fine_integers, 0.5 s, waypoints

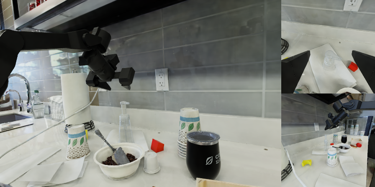R 512 201 249, 74 30 -61, 37 -93 0, 86. Camera 123 -326 284, 69 72 -10, 72 -70 -6
51150,20099,24861,-26261,-5062,-12983,8600

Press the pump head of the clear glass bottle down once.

51011,20089,25562,-26129,-5036,-13154,8600
